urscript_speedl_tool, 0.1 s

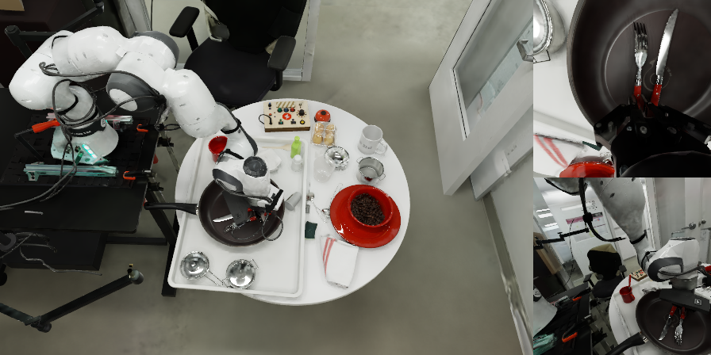R -32 1254 598, 1 100 1, -39 0 92, 15. Camera 1284, 0 85 52, 100 0 0

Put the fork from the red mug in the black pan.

speedl(in_tool([0.000, 0.000, 0.000, 0.00, 0.00, 0.00]), a=5)
rq_move(255)
